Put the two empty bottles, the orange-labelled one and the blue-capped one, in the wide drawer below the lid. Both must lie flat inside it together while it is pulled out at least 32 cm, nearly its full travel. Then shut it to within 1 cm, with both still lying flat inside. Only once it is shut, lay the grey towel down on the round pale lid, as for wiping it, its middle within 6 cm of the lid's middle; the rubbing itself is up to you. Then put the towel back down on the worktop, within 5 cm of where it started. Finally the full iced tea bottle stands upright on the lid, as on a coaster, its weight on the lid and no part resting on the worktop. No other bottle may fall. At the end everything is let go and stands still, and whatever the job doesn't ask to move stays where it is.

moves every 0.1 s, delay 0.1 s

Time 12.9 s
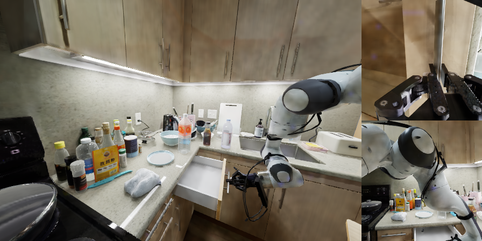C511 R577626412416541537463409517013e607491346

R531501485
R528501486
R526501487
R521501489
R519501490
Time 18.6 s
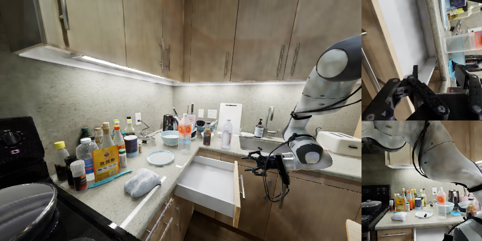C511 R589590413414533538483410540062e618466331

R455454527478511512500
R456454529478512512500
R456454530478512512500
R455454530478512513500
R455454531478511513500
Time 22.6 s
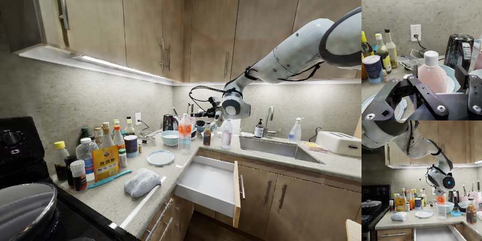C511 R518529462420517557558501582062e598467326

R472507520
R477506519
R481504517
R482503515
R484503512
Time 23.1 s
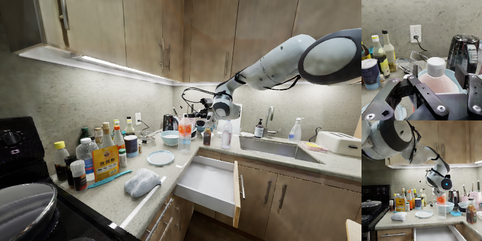C511 R509531468420517558559501581062e593475331

R487503509
R489503507
R490503506
R490503506
R489504506
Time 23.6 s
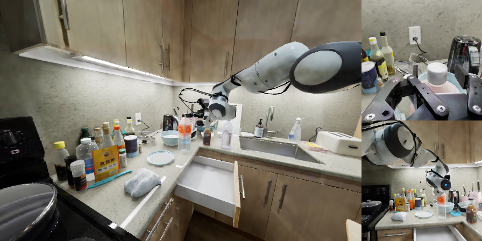C511 R506531471420516558559502581062e591479333

R489504505
R492504504
R494503502
R496502501
R498502500
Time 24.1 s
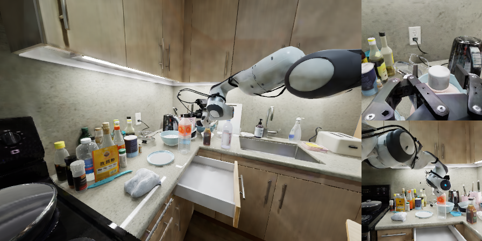C511 R504531472420516558559502581062e590482334

R498502499
R498502499500499497500
R498502499
R498502499
hold
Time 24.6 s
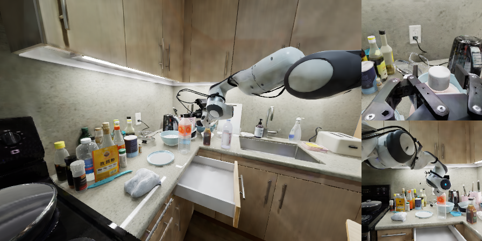C511 R503532472420518557558500581062e590482334

hold
hold
hold
hold
hold
R501499500500500500460
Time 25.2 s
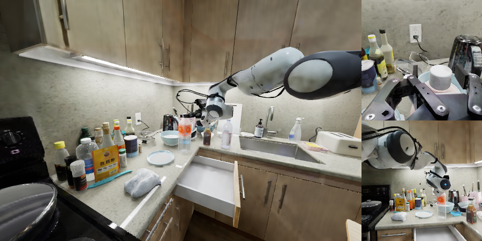C511 R503532472420518557558500581061e590482334

R501499500500500500460
R501499500500500500460
R501499500500500500460
R501499500500500500460
R501500500500500500467
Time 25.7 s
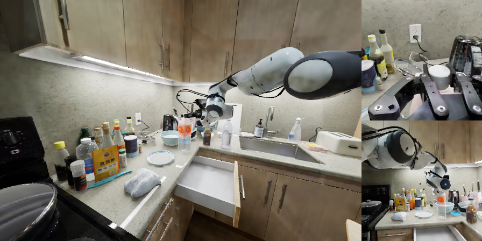C511 R503532472420518557558500581033e590482334

R501500500500500500467
R501500500500500500467
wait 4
R501490499
R501480499501499500490
R502475491502494494490
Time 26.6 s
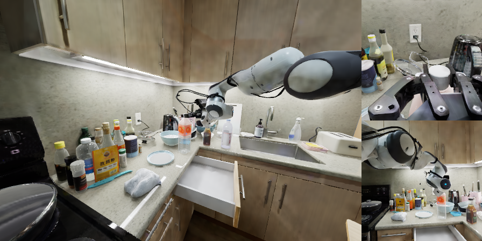C511 R503531472420518557558500581033e590481334

R505473483503490489490
R507485474504486484490
R508498467504484482490
R508512461504482481490
R508520458503481480490
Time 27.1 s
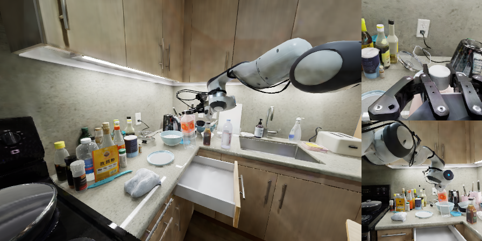C511 R505527468418531547544483588033e591477331

R508522456503480480490
R509521455503480480490
R510519455503480480490
R510518455503480480490
R510517455503480480490
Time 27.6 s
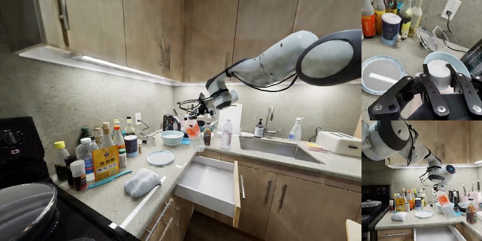C511 R508536457420552531516469594033e592473328

R510517455503480480490
R510518456503480480490
R511518456503480480490
R511520456503481480490
R512522456503481480490
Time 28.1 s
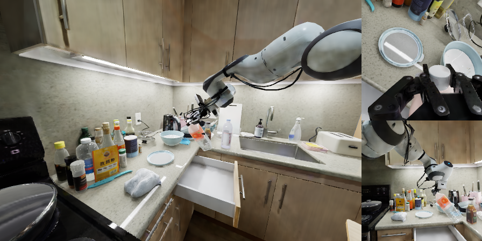C511 R510544446432571518486463592033e591470325

R512526455503481481490
R512529455503481482490
R513532455503480482490
R514534456502480482490
R515535456502481483490
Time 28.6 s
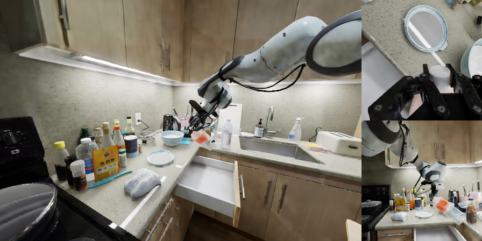C511 R513558434451587510457466584033e587469321

R515535456502481483490
R515534457503481483490
R515534458503481483490
R515534460504482483490
R515534461504482483490
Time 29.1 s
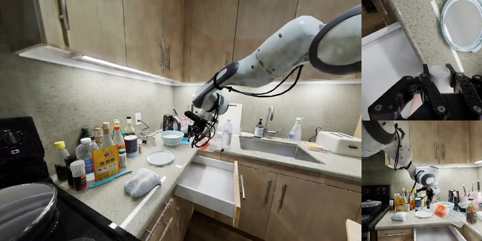C511 R517572422471595505434476572033e583469317

R516534462505482483490
R516535464505482482490
R516536465504482483490
R515537467504483483490
R515540470504484484490
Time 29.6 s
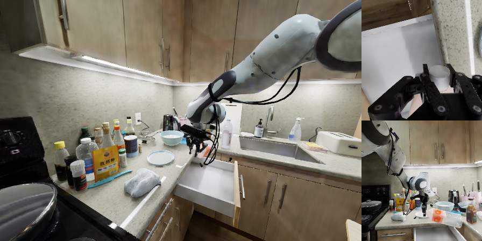C511 R520584411489599507419488558033e578469312

R515542473504484484490
R515542474504485485490
R514544478503487486490
R514544480503489488490
R513543483503490489490
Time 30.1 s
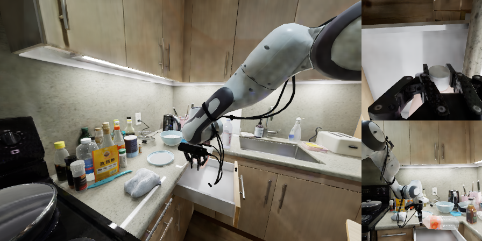C511 R523602401507599511409502542032e571474309

R512544489502493492490
R510545493502495494490
R509543497501497496490
R507532498501498497490
R504528500
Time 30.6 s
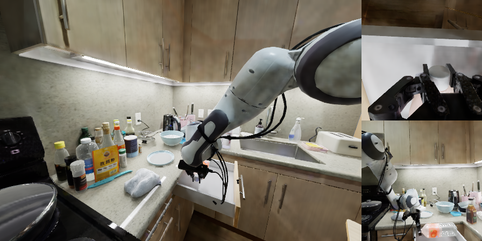C511 R525618398513598514407507537032e565481309

R501523501
R500521501
R500519501
R500517502
R500515502
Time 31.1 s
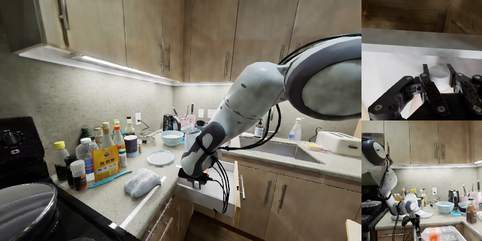C511 R525625398514598515407508536032e563486310

R500513502
R500510502
R500510502
R500510501
R501511501
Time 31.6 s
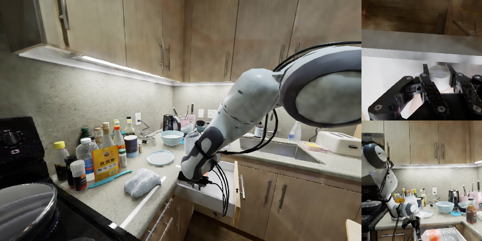C511 R525627398514598515407508536032e562488311

R501509501
R501506501
R500504501
R500503500
R500503500
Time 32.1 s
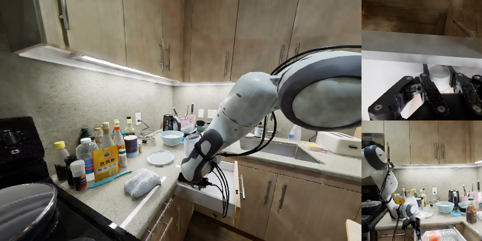C511 R525629398514598515407508536032e562490312

R501503500
R501502500
hold
hold
hold
hold
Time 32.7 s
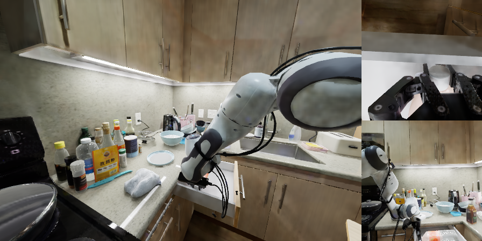C511 R525629399513598514408507537032e562490312

hold
hold
hold
hold
hold
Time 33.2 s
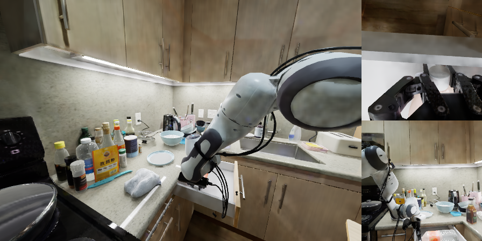C511 R525630398513598514407507536032e562490312

R500500499499500500530
R500500499499500500530
R500500499499500500530
R501500500500500500523
R501500500500500500514
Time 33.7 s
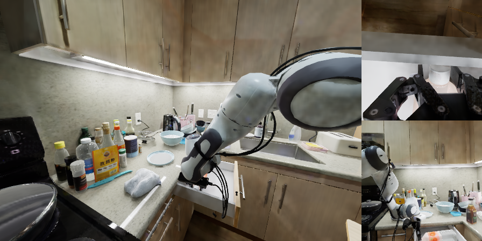C511 R525630398513598514407507536057e562490312

R501500499500500500505
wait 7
R500493500
R500486500
R500470501
R500455502500501500500
R506442505499504502500
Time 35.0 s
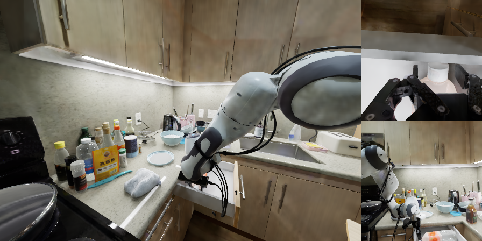C511 R524626400512598514407506537062e564487312

R512434507499506504500
R523439511498511508500
R531446514497514512500
R538455518496517516500
R541461520496519517500
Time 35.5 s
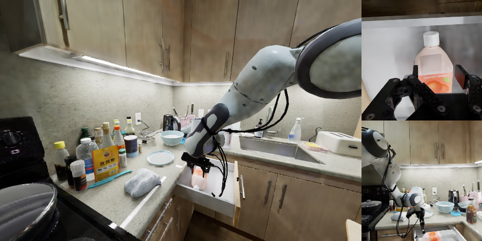C511 R530607408502599512413496549062e572476313

R540463521497519519500
R537464522498519519500
R534464523498520519500
R533464524499520519500
R533464524499520519500
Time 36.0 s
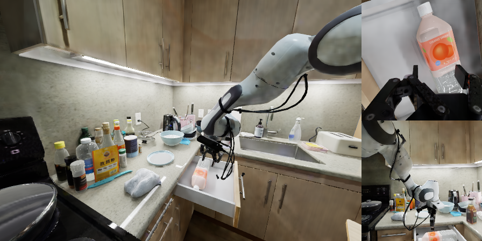C511 R547594421479597510434478572062e587467319

R534464524499520519500
R535464524498520519500
R535465524498520519500
R534465523497520519500
R533465523497519519500
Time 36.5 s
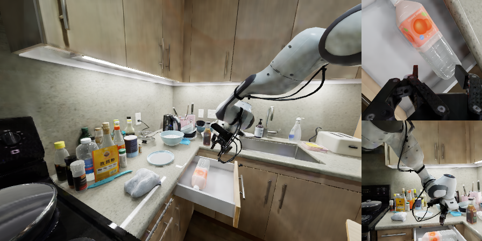C511 R561582433460590518462466586062e599463322

R532465524497519519500
R531464527497519519500
R531464529497519519500
R531465530496520519500
R532465530496520520500
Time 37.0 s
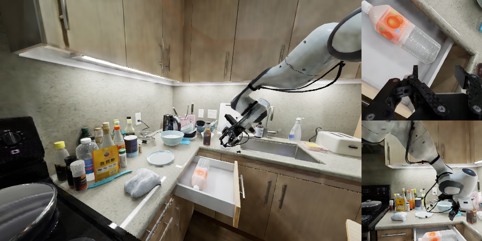C511 R573571443446580527490463592062e608461323

R532466530496520520500
R532466531496521520500
R532466531495521520500
R532467531495521520500
R532468531494521520500
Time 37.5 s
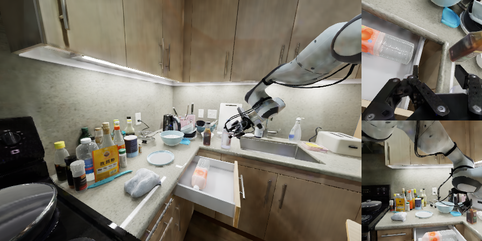C511 R587559455437566541522465591062e615461325

R532469532494521520500
R533470533494521521500
R533471534494521521500
R534473535494521521500
R534474536494521521500
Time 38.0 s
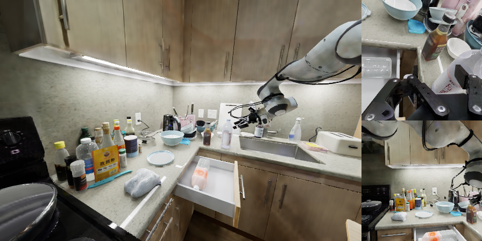C511 R601546467435551556553477582062e620461326

R534475537494520521500
R530478534494518519500
R528481532495517518500
R520487526495513514500
R515493521495510511500
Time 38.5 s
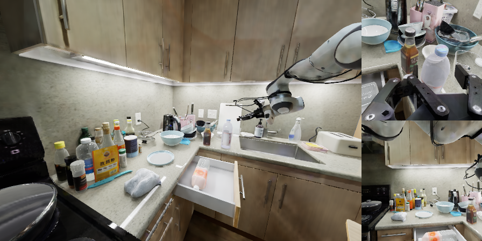C511 R613535477439539569572492569062e624463328

R508499515495507507500
R504503510496505505500
R502505507496504504500
R502506506497503503500
R502506506497503502500
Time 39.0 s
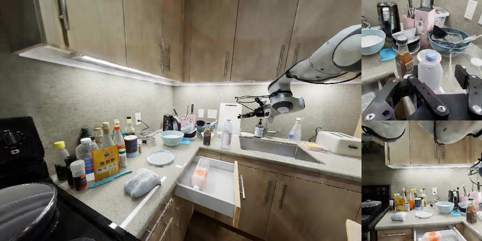C511 R614533480440536571575497566062e624464329

R502506505497503502500
R502505505497502501500
R502504504
R501502502
hold
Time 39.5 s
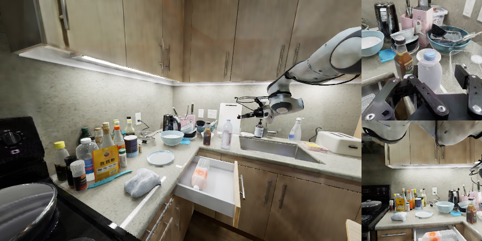C511 R615535481440537571577500564062e624465330

hold
hold
hold
hold
hold
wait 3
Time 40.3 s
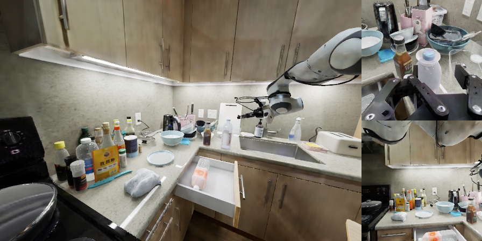C511 R615535481441537571577500564062e624465331

hold
hold
R498500502
R495502504
R489505511
R484508517
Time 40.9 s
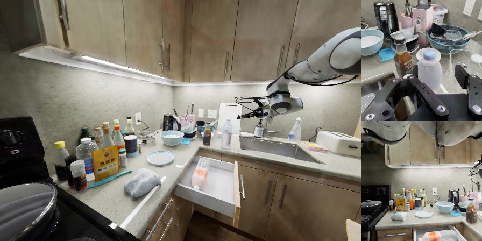C511 R614535481440538571576500565062e624466332

R479513526
R475517532
R481515527
R481515528
R483512526
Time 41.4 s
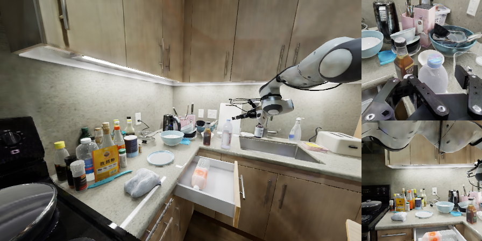C511 R606539488440538570576500565062e622471336

R483511526
R487509520
R488509518
R490508517
R490507516
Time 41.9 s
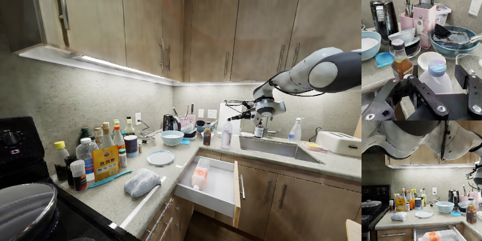C511 R602541494440538571576500565062e620477340

R490507514
R490508513
R492507510
R492507510
R492507510
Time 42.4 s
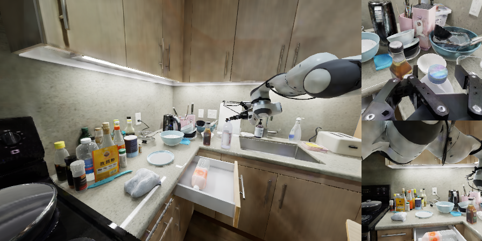C511 R600542497440537571576500564062e620480342

R492507509
R493506508
R495506506
R496505505
R496505504
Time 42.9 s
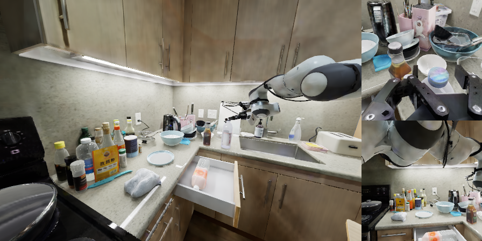C511 R599542499440537571577500564062e619482343

R496505503
R497504502
R498503502
hold
hold
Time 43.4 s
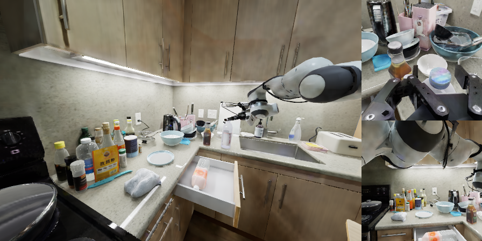C511 R597544499440538571576500564062e619483344

hold
hold
hold
hold
hold
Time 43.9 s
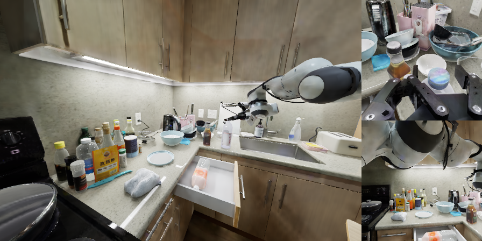C511 R598544500441538571577500564062e619483344

R499500499500500500460
R500500499500500500460
R500500499500500500460
R500500499500500500460
R500500499500500500460
